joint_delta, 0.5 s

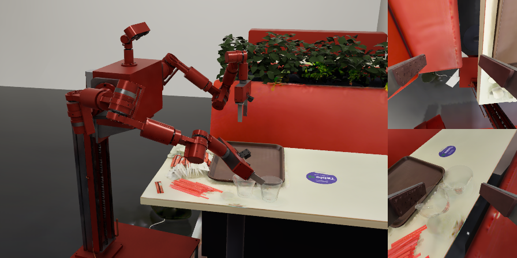R joints 9 59 -34 -66 157 27 -45, 603 -236 120, 45 62 -64, 68 -70 -20, 94. L joints -139 -71 114 -113 -56 141 -53, 400 408 107, 3 -2 -100, 0 -100 2, 94. Camera 902 -1677 818, -32 88 -34, 94 34 0

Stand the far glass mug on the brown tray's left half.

R488515510533500509500500 L504499500495499501497500
